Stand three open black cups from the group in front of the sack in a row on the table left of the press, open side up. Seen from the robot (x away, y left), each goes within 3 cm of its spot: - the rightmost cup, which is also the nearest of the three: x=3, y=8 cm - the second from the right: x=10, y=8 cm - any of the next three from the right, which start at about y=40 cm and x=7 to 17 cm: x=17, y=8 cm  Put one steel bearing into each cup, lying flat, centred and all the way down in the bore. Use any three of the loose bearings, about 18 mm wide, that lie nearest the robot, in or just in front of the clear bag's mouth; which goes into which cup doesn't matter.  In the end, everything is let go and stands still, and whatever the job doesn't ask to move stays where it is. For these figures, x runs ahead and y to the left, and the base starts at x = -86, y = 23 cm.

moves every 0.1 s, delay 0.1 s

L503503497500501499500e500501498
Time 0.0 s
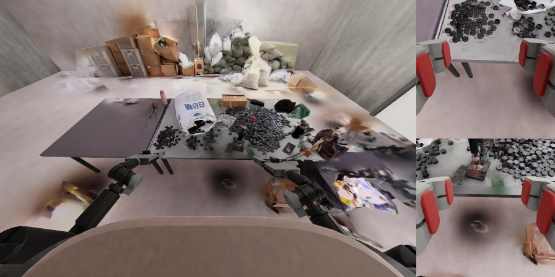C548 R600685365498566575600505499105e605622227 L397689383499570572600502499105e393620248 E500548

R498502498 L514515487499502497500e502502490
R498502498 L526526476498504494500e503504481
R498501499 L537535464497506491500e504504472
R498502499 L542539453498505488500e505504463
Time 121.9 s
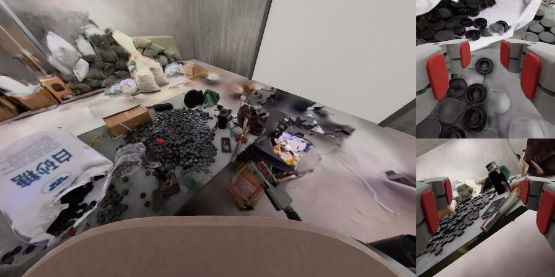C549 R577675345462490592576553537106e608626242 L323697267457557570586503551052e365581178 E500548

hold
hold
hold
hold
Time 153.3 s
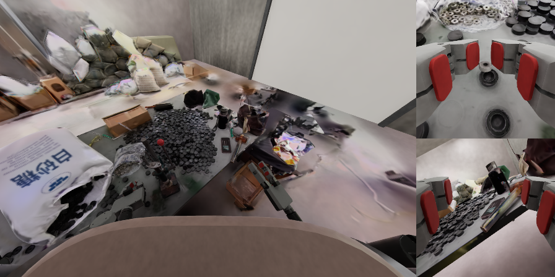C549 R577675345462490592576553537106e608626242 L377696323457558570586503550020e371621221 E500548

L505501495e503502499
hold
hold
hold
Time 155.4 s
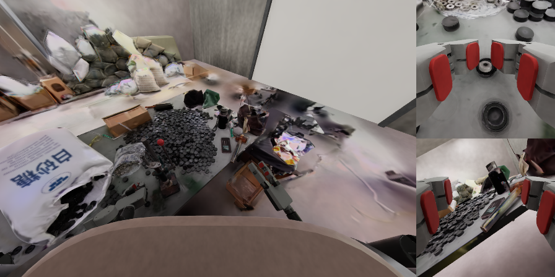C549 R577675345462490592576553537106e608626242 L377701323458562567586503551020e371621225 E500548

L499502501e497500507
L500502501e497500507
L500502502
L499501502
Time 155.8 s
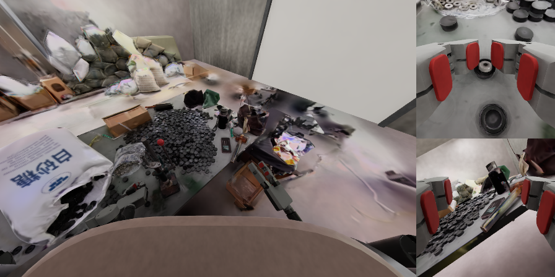C549 R577675345462490592576553537106e608626242 L377702324458562567586503551020e371621226 E500548

L499500502
hold
hold
hold
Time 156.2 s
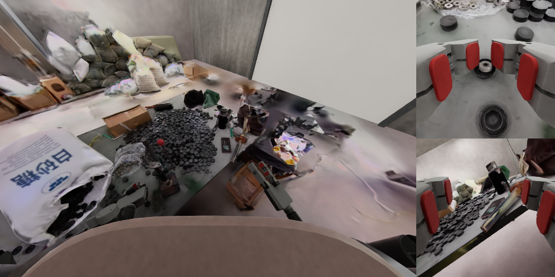C549 R577675345462490592576553537106e608626242 L377702324458562567586503551020e371621227 E500548

hold
hold
L500500500500500500507
L500500500500500500507
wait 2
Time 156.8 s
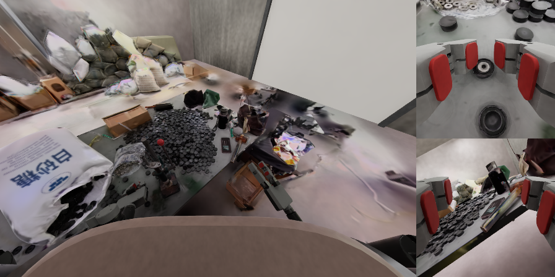C549 R577675345462490592576553537106e608626242 L377702325458562567586503551027e371621227 E500548

L500498500
L500496500
L500493500500500500510
L500490500500500500510
L500488500
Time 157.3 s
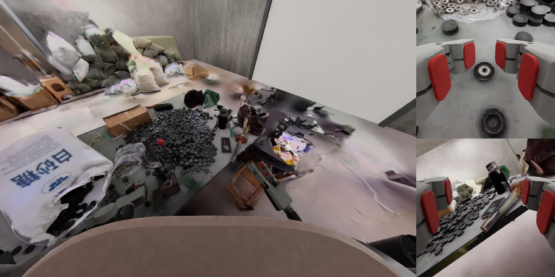C549 R577675345462490592576553537106e608626242 L377700325458561567586503551034e370621227 E500548

L500487500
L500488500
L500495500e497499505
Le498500505
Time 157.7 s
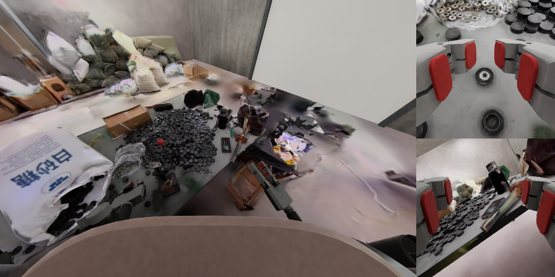C549 R577675345462490592576553537106e608626242 L377695325458562567586503551033e369621227 E500548

hold
hold
hold
hold
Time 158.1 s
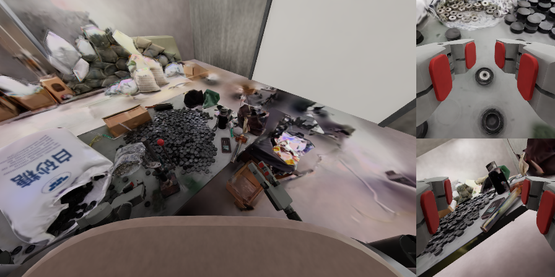C549 R577675345462490592576553537106e608626242 L377695325458562567586503551033e368620228 E500548

L500500500500500500505
hold
hold
hold
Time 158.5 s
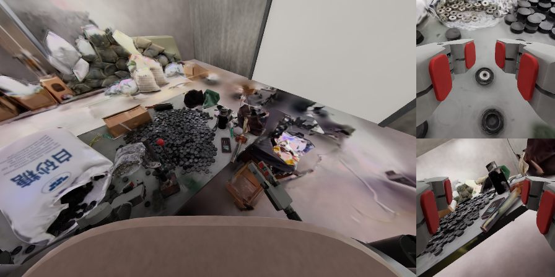C549 R577675345462490592576553537106e608626242 L377695325458562567586503551033e368620228 E500548

hold
hold
hold
hold
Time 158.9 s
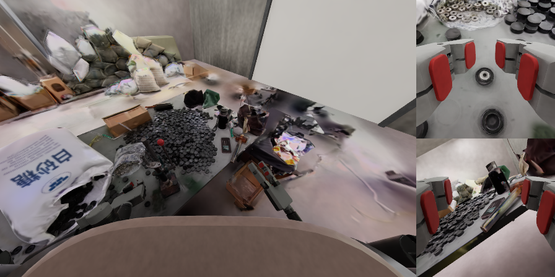C549 R577675345462490592576553537106e608626242 L377695325458562567586503551033e368620228 E500548

L500500500500500500505
hold
hold
hold
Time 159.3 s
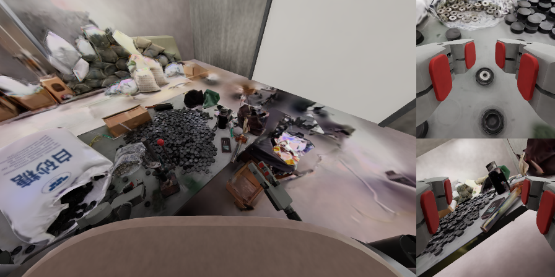C549 R577675345462490592576553537106e608626242 L377695325458562567586503551034e368620228 E500548

L501501500500500500505
L500501500
hold
hold
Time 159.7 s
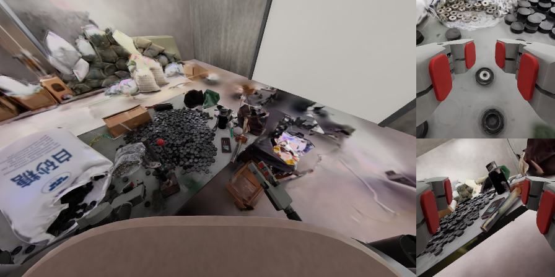C549 R577675345462490592576553537106e608626242 L377695325458562567586503551034e368620228 E500548

hold
hold
hold
hold
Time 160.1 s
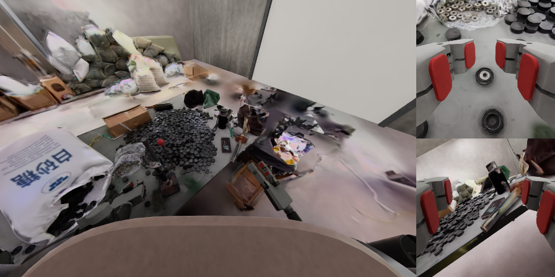C549 R577675345462490592576553537106e608626242 L377695325458562567586503551035e368620228 E500548

hold
hold
hold
hold
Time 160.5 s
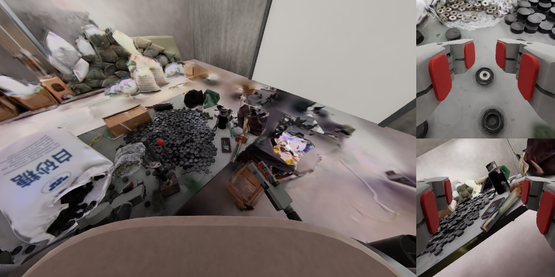C549 R577675345462490592576553537106e608626242 L377695325458562567586503551037e368620228 E500548

hold
hold
hold
hold
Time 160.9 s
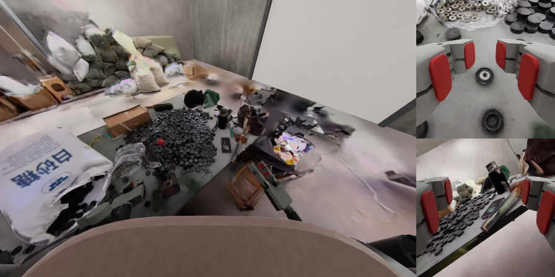C549 R577675345462490592576553537106e608626242 L377695325458562567586503551036e368620228 E500548

hold
hold
hold
hold
